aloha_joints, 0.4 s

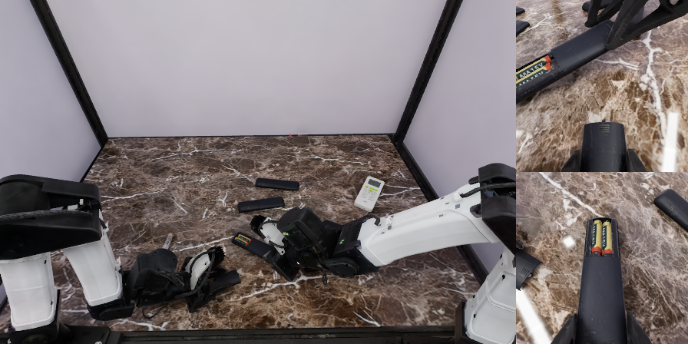R joints 68 98 45 6 10 1, 203 -35 52, 44 54 -72, 83 -54 11, 37. L joints -66 110 12 70 -3 -1, 151 78 14, 40 -79 -45, -89 -45 0, 36. Camera -174 -20 663, 73 3 -68, 4 -100 -1
[-1.146, 1.919, 0.218, 1.230, -0.051, -0.011, 0.38, 1.195, 1.715, 0.780, 0.112, 0.179, 0.013, 0.39]

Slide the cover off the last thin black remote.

[-1.135, 1.964, 0.212, 1.307, -0.010, 0.017, 0.33, 1.281, 1.881, 0.648, 0.546, 0.289, 0.225, 0.00]
